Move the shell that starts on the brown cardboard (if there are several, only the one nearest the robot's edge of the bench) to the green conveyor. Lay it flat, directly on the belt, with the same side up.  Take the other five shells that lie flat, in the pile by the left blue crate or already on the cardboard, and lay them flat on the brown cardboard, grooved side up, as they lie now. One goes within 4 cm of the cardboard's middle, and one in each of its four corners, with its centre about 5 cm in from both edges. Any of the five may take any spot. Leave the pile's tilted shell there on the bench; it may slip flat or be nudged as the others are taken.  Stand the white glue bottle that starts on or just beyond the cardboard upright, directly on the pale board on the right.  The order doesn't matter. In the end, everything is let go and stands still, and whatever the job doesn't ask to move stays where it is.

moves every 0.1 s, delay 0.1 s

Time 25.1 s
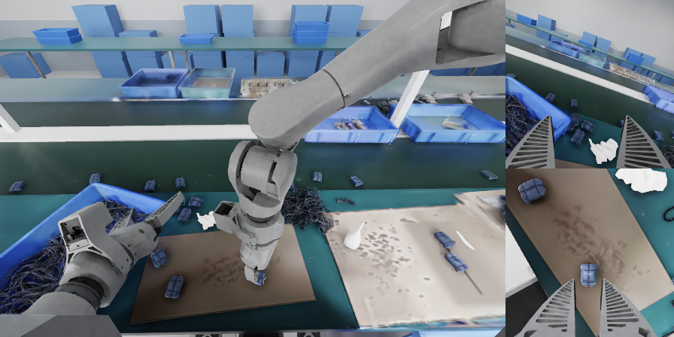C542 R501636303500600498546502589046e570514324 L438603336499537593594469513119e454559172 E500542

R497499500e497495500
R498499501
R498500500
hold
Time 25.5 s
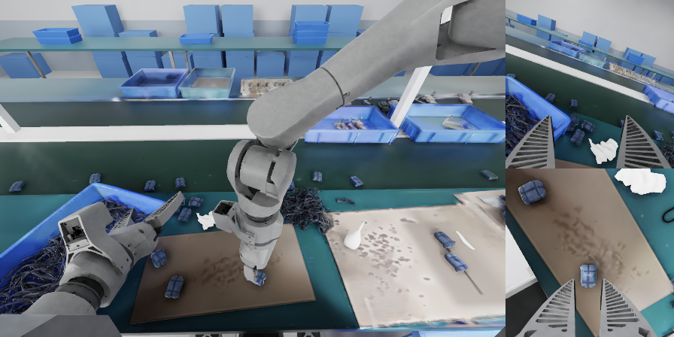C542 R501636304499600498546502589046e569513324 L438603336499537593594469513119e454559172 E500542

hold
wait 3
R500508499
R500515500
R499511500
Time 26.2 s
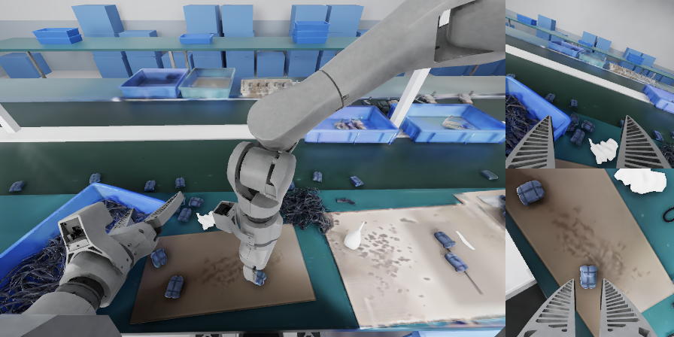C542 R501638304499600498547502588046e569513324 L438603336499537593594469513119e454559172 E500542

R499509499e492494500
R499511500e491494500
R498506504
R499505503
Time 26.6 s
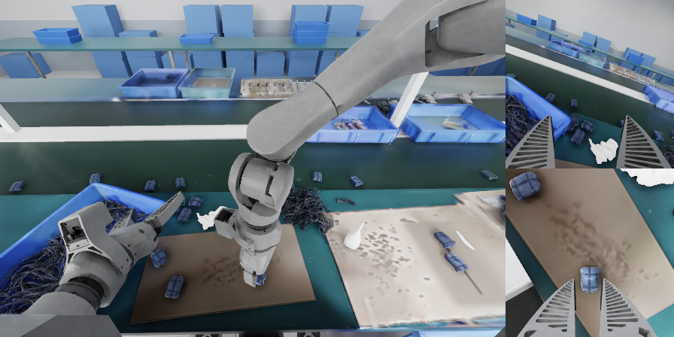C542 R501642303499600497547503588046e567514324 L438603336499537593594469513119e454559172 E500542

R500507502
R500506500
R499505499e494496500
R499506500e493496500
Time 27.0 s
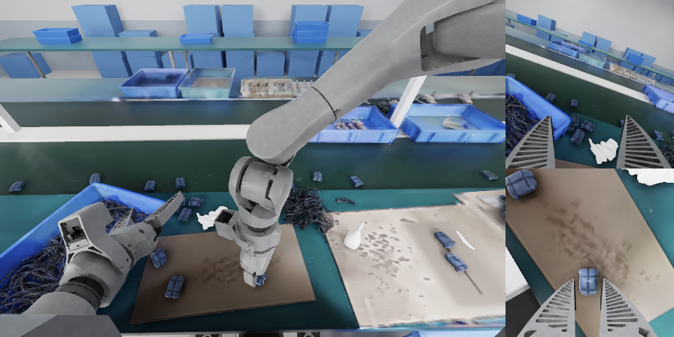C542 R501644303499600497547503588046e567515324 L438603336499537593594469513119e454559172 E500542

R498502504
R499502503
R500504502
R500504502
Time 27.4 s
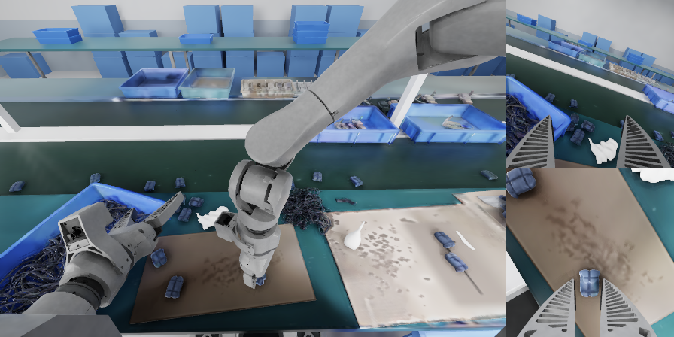C542 R501646304499600498547503588046e565514324 L438603336499537593594469513119e454559172 E500542

R499504500
R499503500
R500502500
R500501501500500500495
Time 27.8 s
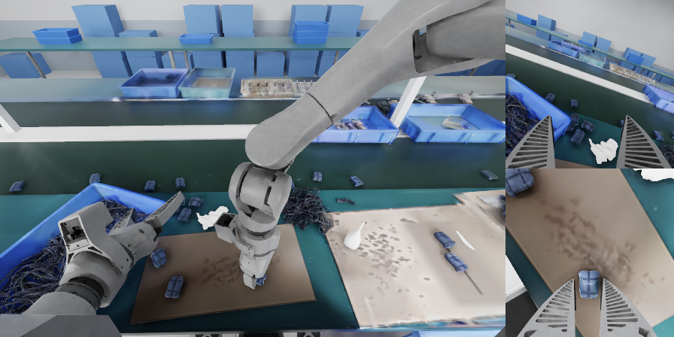C542 R500647303499600497547503588046e565515324 L438603336499537593594469513119e454559172 E500542

R500501501500500500495
R500501500500500500492
R500501499500500500492e497497500
R500501500500500500492e497496500
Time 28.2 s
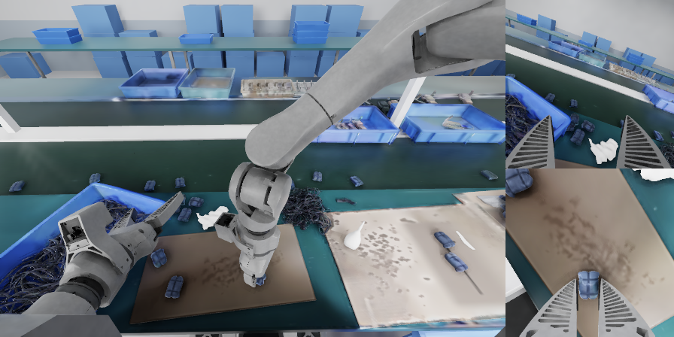C542 R501647303499600497547503588034e565515324 L438603336499537593594469513119e454559172 E500542

R500499501501500500492
R500500501500500500492
R500500501500500500492
R501500501500500500495
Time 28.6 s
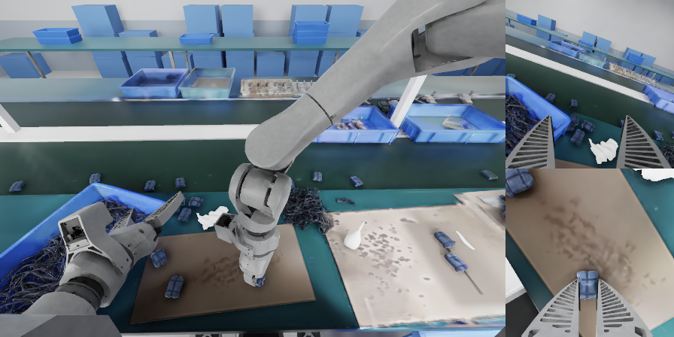C542 R500647304499600497547503588030e564514324 L438603336499537593594469513119e454559172 E500542

R501500500500500499495
R500500500500500500506
hold
hold
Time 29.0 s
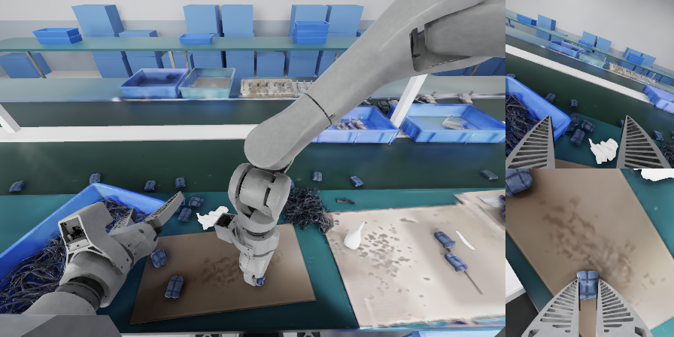C542 R500647303499600497547503588030e564513324 L438603336499537593594469513119e454559172 E500542

R500491500
R501482500
R509476499
R518474499
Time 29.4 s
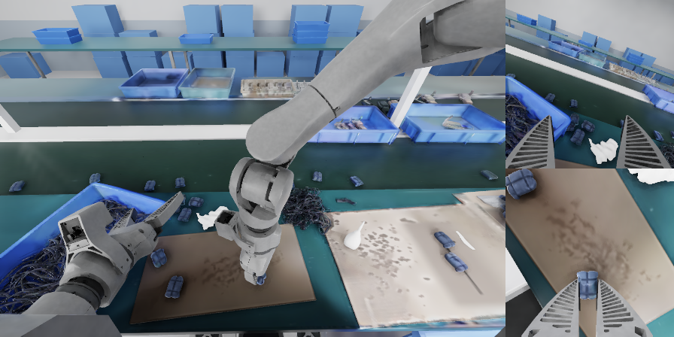C542 R502642303499600498547503588030e568510323 L438603336499537593594469513119e454559172 E500542

R526482498
R531491498
R533498497
R530500497
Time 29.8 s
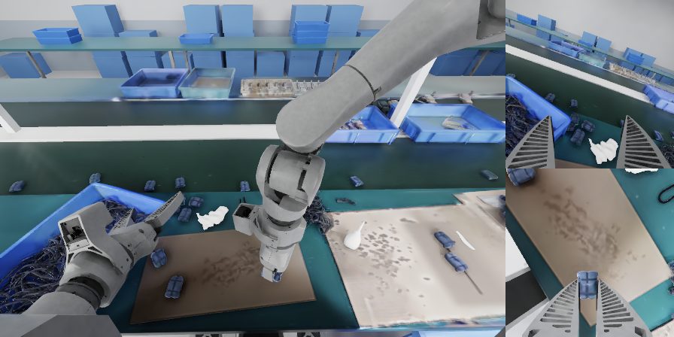C542 R514638302499600498547502588030e577505321 L438603336499537593594469513119e454559172 E500542

R517500498
R513503498
R516507498
R510504498
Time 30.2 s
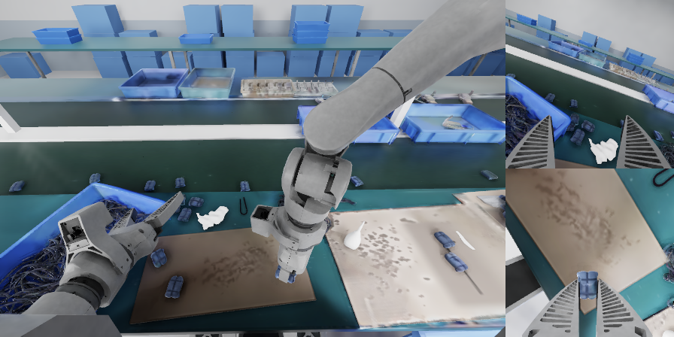C542 R522639302499600498547502588030e585505318 L438603336499537593594469513119e454559172 E500542

R505505498e508510499
R506509498e508513499
R505507496
R503507497
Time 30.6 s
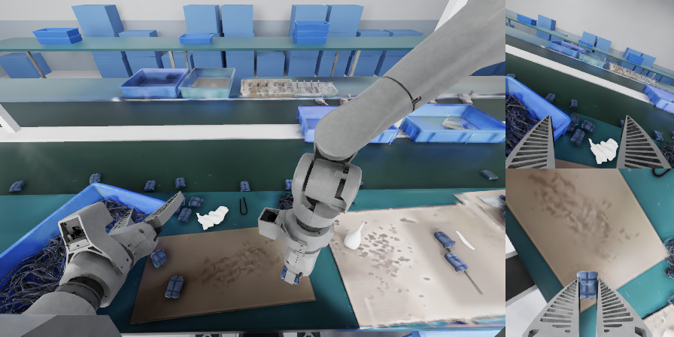C542 R524641302499600498547502588030e588508318 L438603336499537593594469513119e454559172 E500542

R502508498
R501507499
R499506500
R499506500
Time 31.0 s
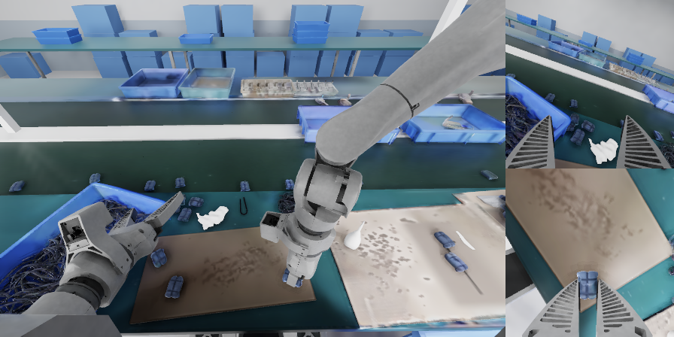C542 R525644302499600498547503588030e589509318 L438603336499537593594469513119e454559172 E500542

R499505499
R499505499
R499506500
R499506500
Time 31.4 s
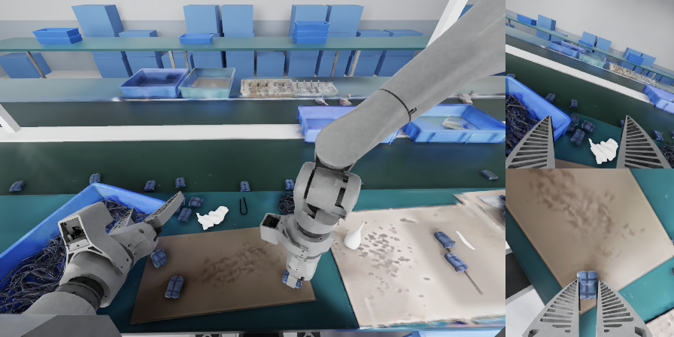C542 R525645301499600497547503588030e588511318 L438603336499537593594469513119e454559172 E500542

R498505500
R498504500500500500516
R499503500500499500516
R499502500500500500510
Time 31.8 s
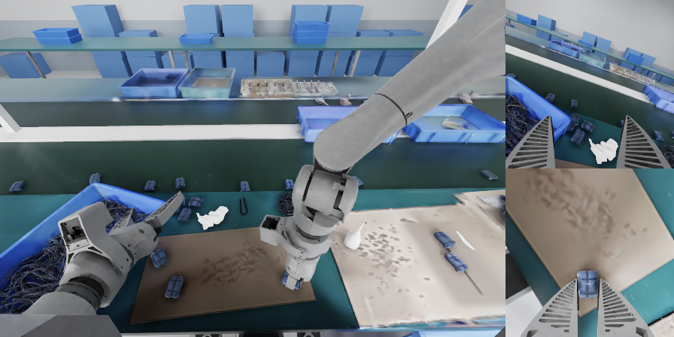C542 R525647302499600498547503588039e588512318 L438603336499537593594469513119e454559172 E500542

hold
hold
R499501498
hold
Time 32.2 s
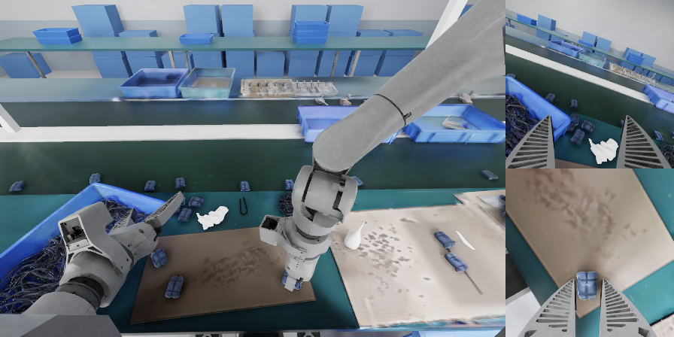C542 R525647302499600498547502588044e588512318 L438603336499537593594469513119e454559172 E500542

hold
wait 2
R500489500 L503504493
R500479501 L506509485499500499500
R505473511501499501500 L508515477495502493493e484472486
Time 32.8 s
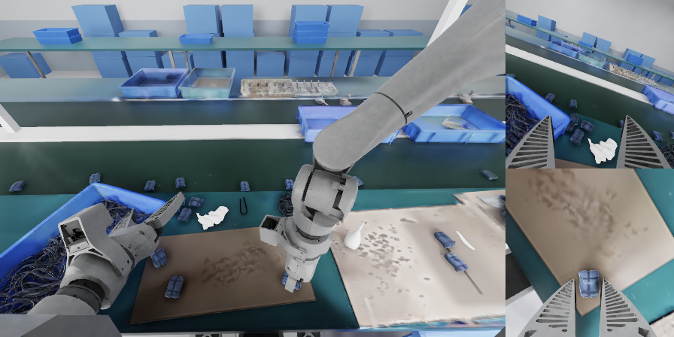C542 R524644301499600497548503588044e589509317 L439604334500537593594468513119e453556170 E500542

R511473518502499502500 L509517474493503488493e479474487
R516478526503499502500 L512517473491505486489
R519484528502500502500 L512516473490505485492
R521488530502500503500e531501480 L512515475490505485488e481489496
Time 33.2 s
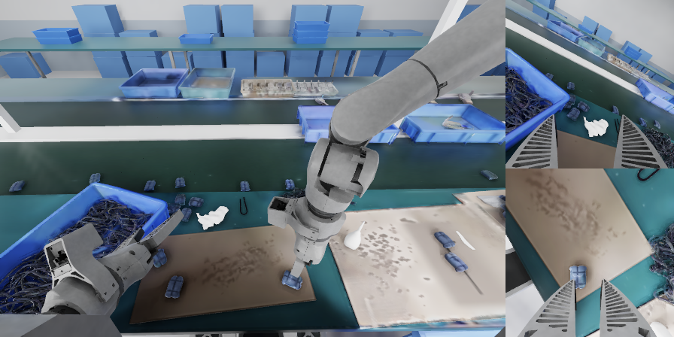C542 R529635309496600499547503588044e597504312 L442611323512547588587452513103e447548167 E500542

R522491532502500503500e531506479 L512515477491505485492e469490497
R522493530501501502500 L511519476489506487489
R522493530502501502500 L510520475488506487492
R523494530502500502500 L510519477488508489488e459504507
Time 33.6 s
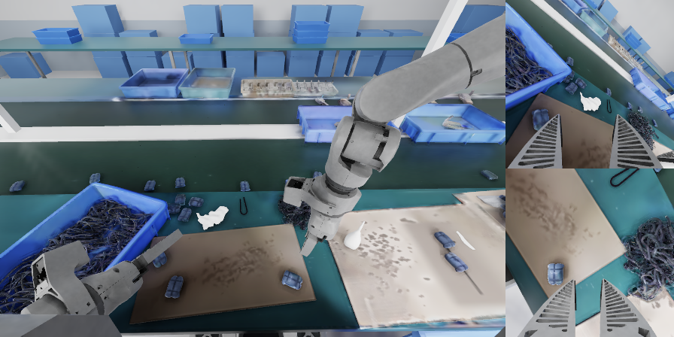C542 R537633321492600501546503589044e607505304 L446618313529555578576437516087e436546167 E500542

R522494529502500503500 L507520478487509491492e449503512
R523494529502501503500 L505521479487511499488
R523493529 L504521480487513505492
R523493530501501502500 L503517484490512510489
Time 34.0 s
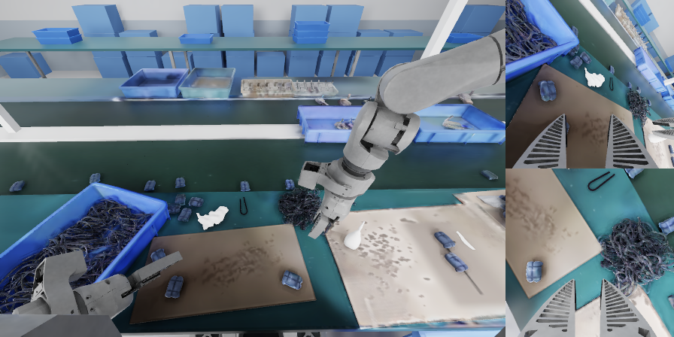C542 R544631331488599503546503589044e614507298 L448625305540565565575436519071e422546170 E500542

R523494530502501502500e514512485 L501516487494511514493e464487514
R523494529502501502500e513513486 L502511490496510515488e471485511
R522496527501501503500 L500511490497510516492
R522495527501501503500 L501508493498509516490
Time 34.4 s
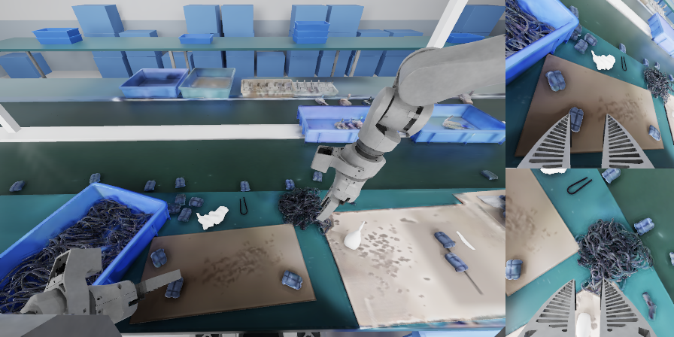C542 R552629343484599505546503589044e618510293 L448632300534578553588453513055e408543176 E500542

R520494529502501503500 L500508493499509517494
R518494529502500503500 L501505496500509517500e478497516
R518494527502500503500 L501503497500508517500e474498521
R515495523502501503500 L500503497500508517500
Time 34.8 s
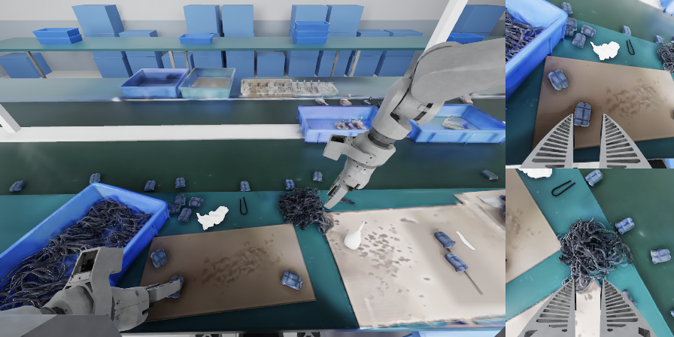C542 R561627355480598507546503589044e620511290 L448635297518586547598479502047e400545182 E500542

R513495520502501503500 L500502498501508517500
R508497512 L500500501501505511500
R507497509502500501500 L500499502501504507500e485502518
R507497510502500502500 L501502500501504507500e485501518
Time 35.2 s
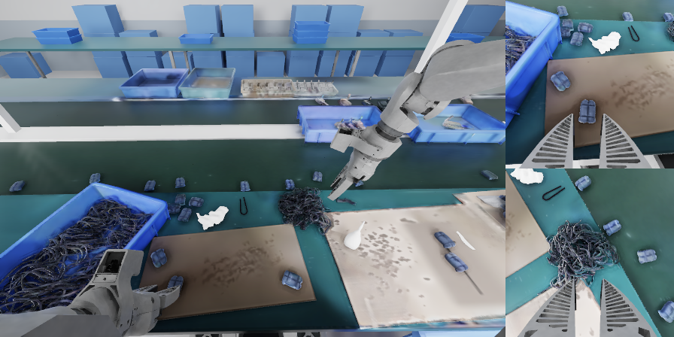C542 R564626360477597509546503589044e621512289 L447636296506588547600496494047e394547190 E500542

R506497508e503507496 L500501500501503505500
R506498507501500501500e503507496
R506500505501500502500 L499498502
R505500505 L499499502
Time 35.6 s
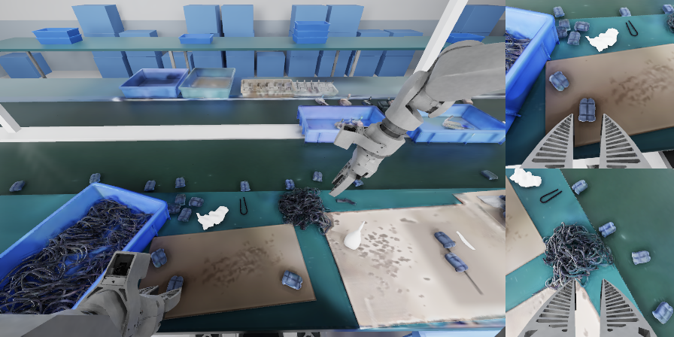C542 R566625363474596510546503589044e622514287 L448637295504588547600500492047e391548193 E500542

R504499505501500502500 L499499502
R504500504
R504500503501500501500
R504500502501500502500
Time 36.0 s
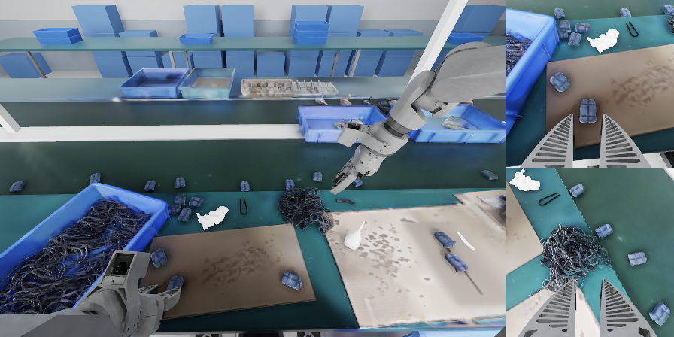C542 R566625365472595512546503589044e623515286 L447637296504588547600500492047e391547194 E500542

R504500503501500503500 Le496496504
R504499505 Le495495504
R505500504501500501500
R504501502
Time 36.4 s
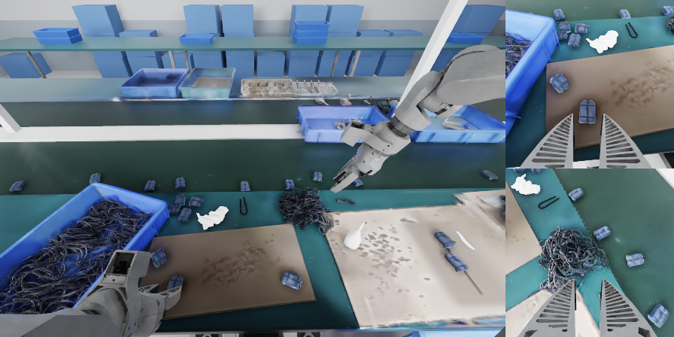C542 R567625366469594513546503589044e624516285 L448637296504588548600500492047e390547194 E500542

R503501500
R502501499
R502501499
hold
hold
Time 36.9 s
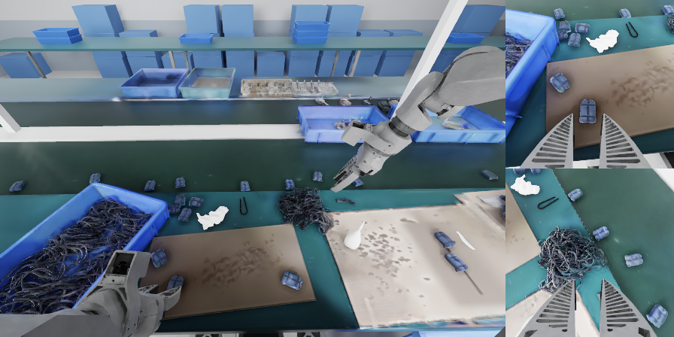C542 R568625366468594513546503589044e624516284 L447637296504588547600500492047e390547194 E500542

hold
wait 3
L500506503
L499513506
L499509507
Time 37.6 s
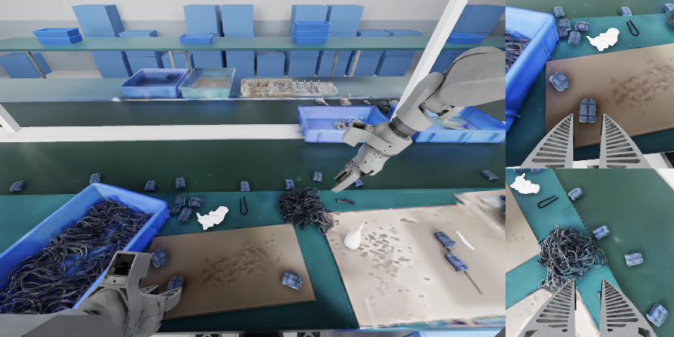C542 R568625366469594513546503589044e624516284 L447639296504588547600500492047e390547195 E500542

L500506507500502500500
L501508507
L502506504
L501505504
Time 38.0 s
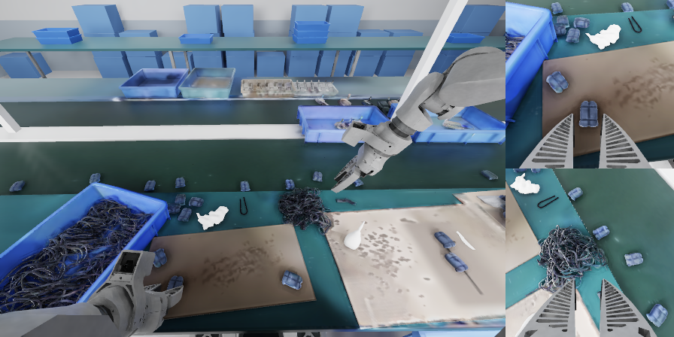C542 R568625366469594513546503589044e624516284 L447642298504588547600500491047e389550198 E500542

L501506505
L500504505
L500502504e504505498
L501503504e504506497
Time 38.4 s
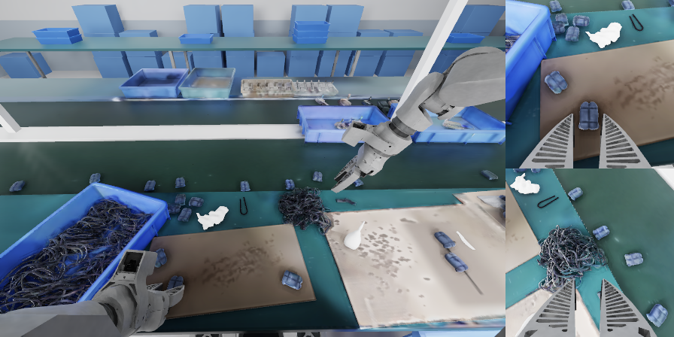C542 R568625366469594513546503589044e624516284 L447644299504588547600500490047e389551199 E500542

L501503503
L500503503
L501503502
L501503503
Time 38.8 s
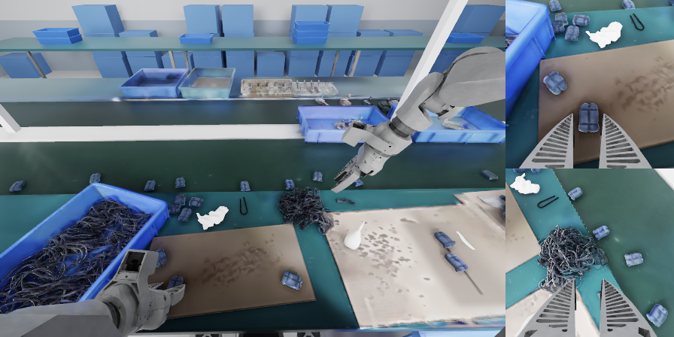C542 R568625366469594513546503589044e624516284 L447645300504588547600500490047e389553199 E500542

L501503503
L500502503e505505496
L501500502e506505495
L501500502501500500495
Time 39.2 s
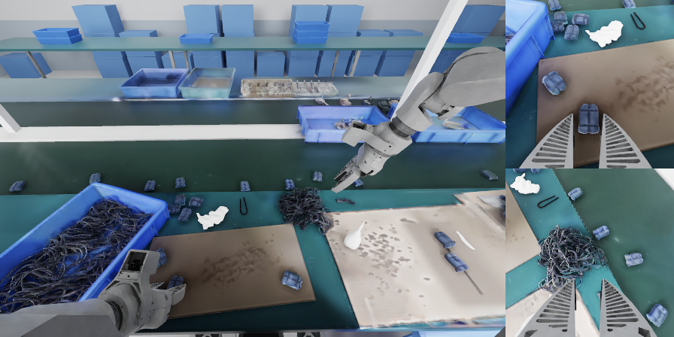C542 R568625366469594513546503589044e624516284 L447646300504588547600500491047e390554199 E500542

L501500502501500500495
L502500500500500499492
L501500500500501499492
L501500500500500500492
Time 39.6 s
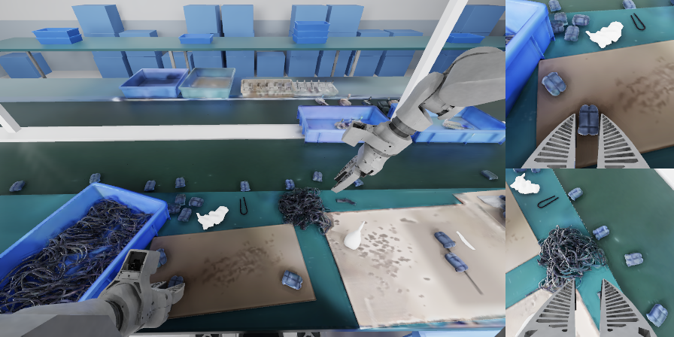C542 R568625366469594513546503589044e624516284 L447646301505588547600500490037e391555199 E500542

L499501499500500500492
L499500500500500500492
L499500500500500500492
L501500500500500500495
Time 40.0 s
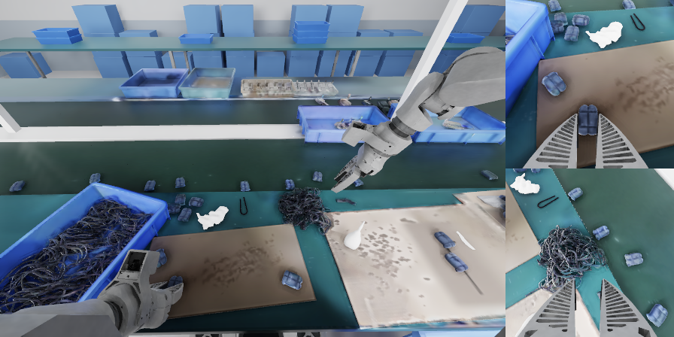C542 R568625366469594513546503589044e624516284 L447646301505588547600500490032e391555198 E500542

L501500500500500500506
hold
L500491501
L501483501
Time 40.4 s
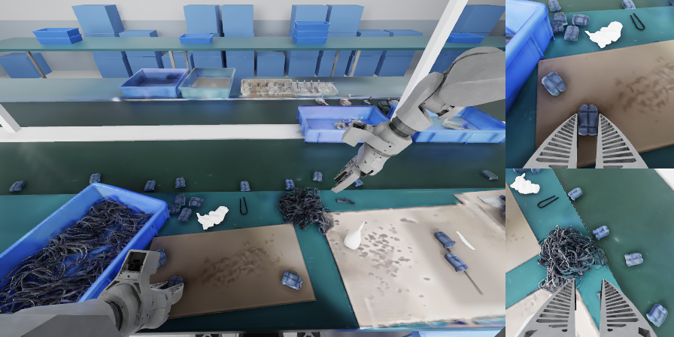C542 R568625366469594513546503589044e624516284 L447645300505588547600500490032e389554200 E500542

L501478512
L501477521
L498482533e438412604
L501493531499500502500e453404620
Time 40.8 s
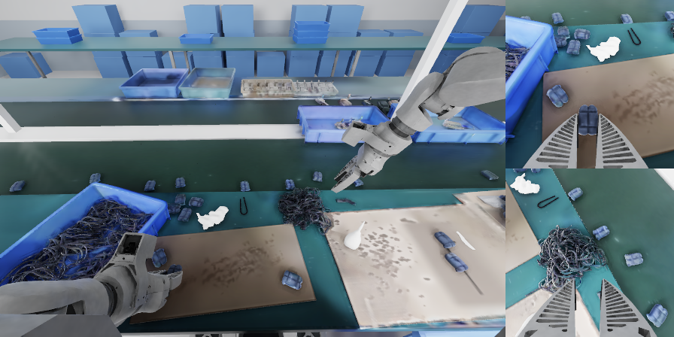C542 R568625366469594513546503589044e624516284 L446636308504587549600499492032e383546214 E500542

L508500532e477429611
L514503534498501499500e495461589
L510505532
L504503534499500500500
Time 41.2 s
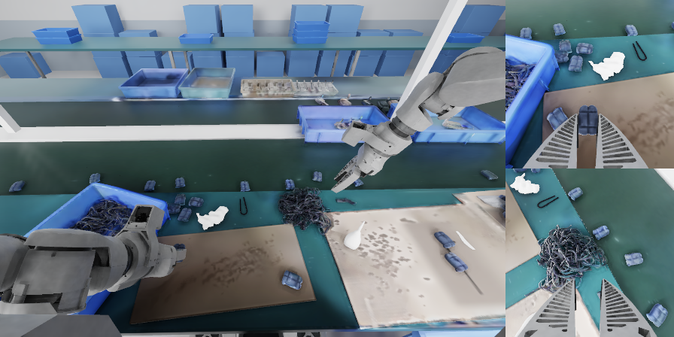C542 R568625366469594513546503589044e624516284 L448637321504588547600499492032e374526244 E500542

L502499538500499501500
L501494544503499501500
L499487557505498501500e501512525
L499485565505498501500e501509531
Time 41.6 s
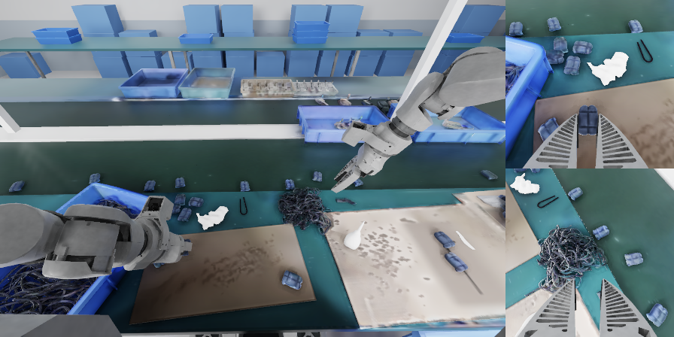C542 R568625366469594513546503589044e624516284 L449641326504590543600498493032e376527253 E500542

L499484569505498502500e501506537
L499483573506499500500e502503543
L499481565505498502500e502495541
L500479568505498502500e503493546
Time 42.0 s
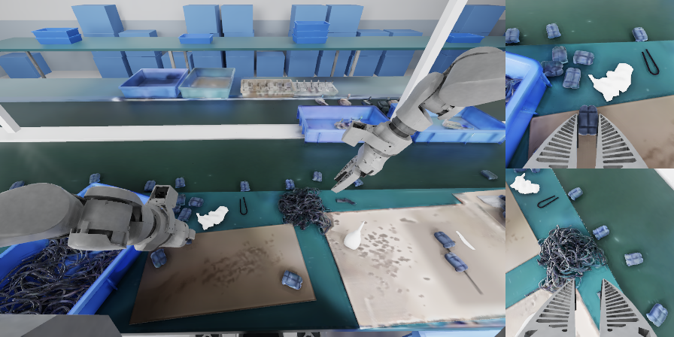C542 R568625366469594513546503589044e624516284 L449643337504590543600498494032e376530262 E500542

L500478573505497502500e506490551
L500477579505497502500e510486558
L500476569505498502500e510480553
L499476571505498503500e513480552
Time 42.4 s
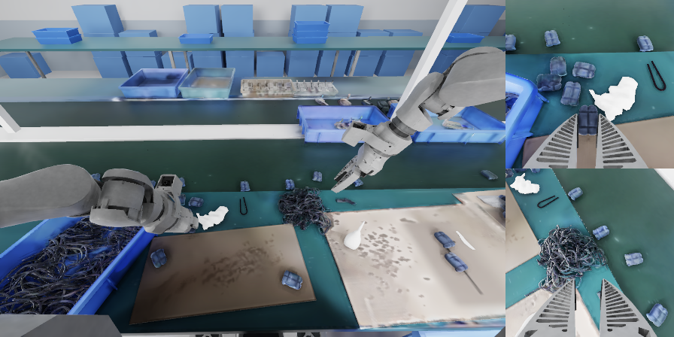C542 R568625366469594513546503589044e624516284 L449644347504590543600497496032e378530273 E500542

L498476575506498503500e515482549
L498476576506498503500e516486543
L500477569506499501500e515491534
L503490548
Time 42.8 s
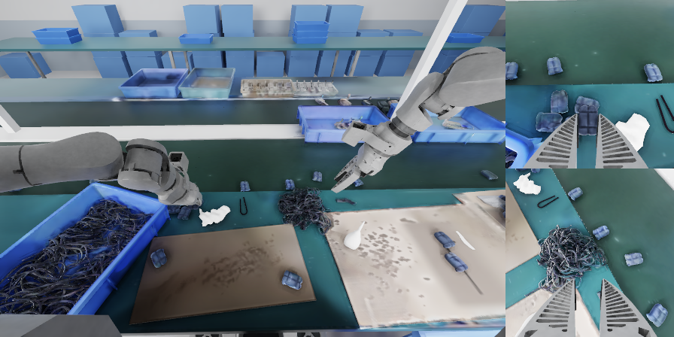C542 R568625366469594513546503589044e624516284 L448638371501588547600500499032e383528287 E500542

L502498537500499500500
L503500535
L503500536
L503501535
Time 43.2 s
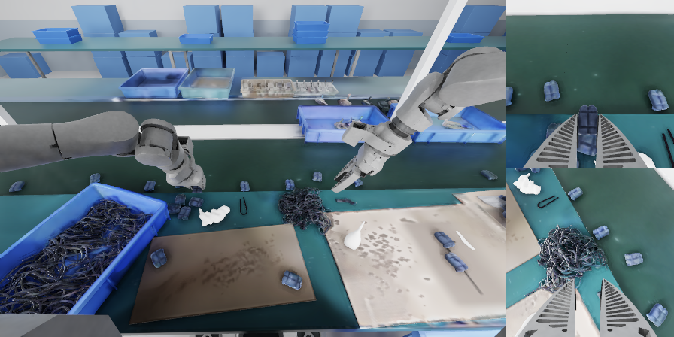C542 R568625366469594513546503589044e624516284 L449639385500588547600500500032e388528296 E500542

L503504532
L503506530
L501509524
L500511518
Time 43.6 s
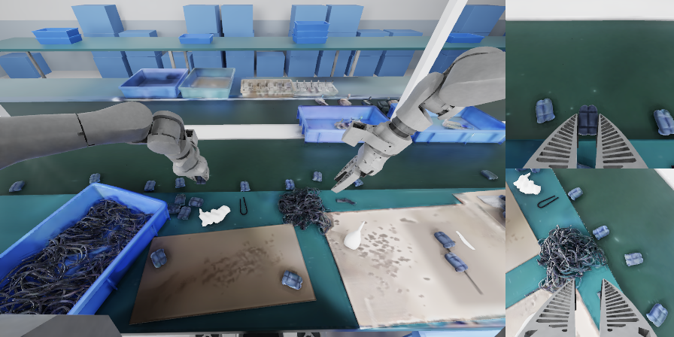C542 R568625366469594513546503589044e624516284 L449641397501588547600499500032e393529302 E500542

L500508508e508496508
L500509503e506495506
L501504509
L500504506
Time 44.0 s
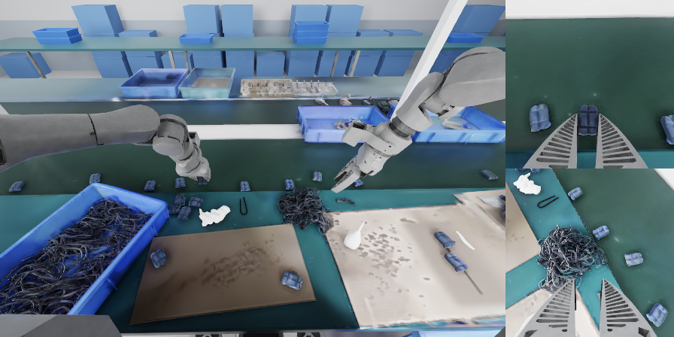C542 R568625366469594513546503589044e624516284 L450645399501588547600500499032e396529305 E500542

L499505503
L499508501
L499507500
L499506500
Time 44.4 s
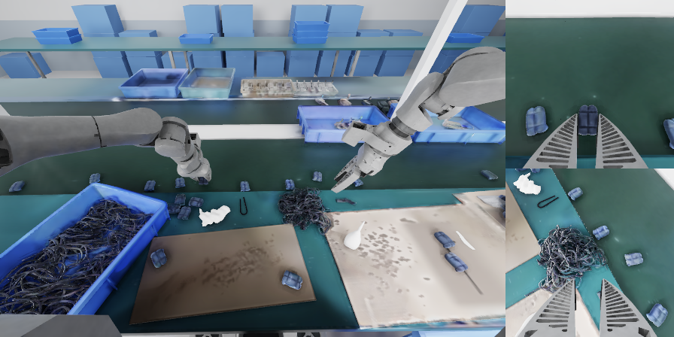C542 R568625366469594513546503589044e624516284 L450647400501588547600500499032e397529306 E500542

L499506501
L499505501e503496503
L499504500e503495503
L500499505
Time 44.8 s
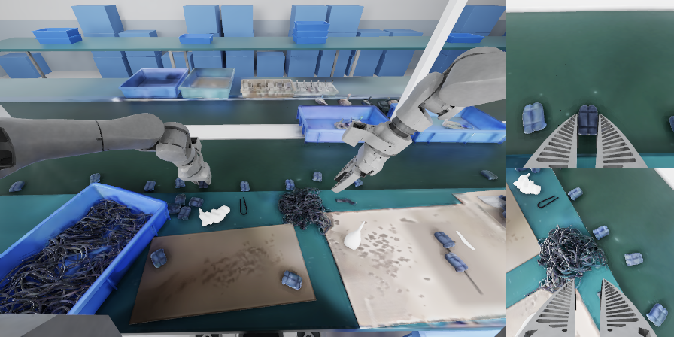C542 R568625366469594513546503589044e624516284 L449650399500589546600500499032e398530307 E500542

L500502502
L499504500
L499503500501500500514
L499502501501500500514
